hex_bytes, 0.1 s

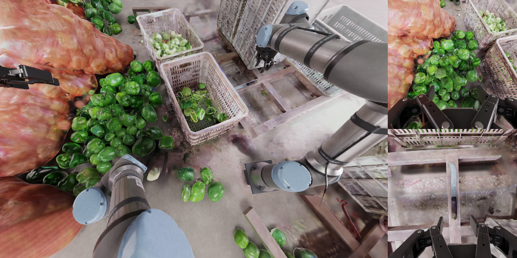R 451 592 670, 0 100 1, -40 -1 92, 59. L -460 318 271, -5 87 48, 99 -2 15, 88. Camera 861, 3 93 37, 100 -3 0

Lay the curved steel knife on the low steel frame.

done
